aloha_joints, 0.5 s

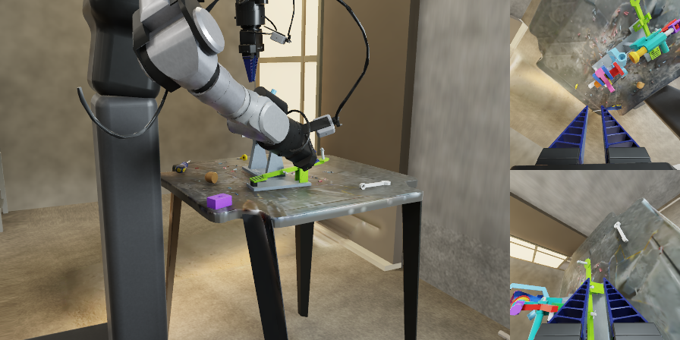R joints -1 -45 37 -96 -39 -7 -41, 393 -162 99, 82 46 -34, 4 -64 -77, 25. L joints -88 67 -71 -112 90 85 62, 360 174 287, 8 1 -100, -65 -76 -6, 25. Camera -218 -1180 325, 39 90 -22, 92 -40 0
[-1.531, 1.165, -1.234, -1.951, 1.570, 1.489, 1.088, 0.24, -0.015, -0.791, 0.640, -1.669, -0.679, -0.119, -0.707, 0.24]

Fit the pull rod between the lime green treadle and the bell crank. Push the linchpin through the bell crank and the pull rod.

[-1.409, 1.245, -1.278, -1.878, 1.521, 1.385, 1.396, 0.25, -0.042, -0.685, 0.499, -1.697, -0.572, 0.160, -0.813, 0.25]
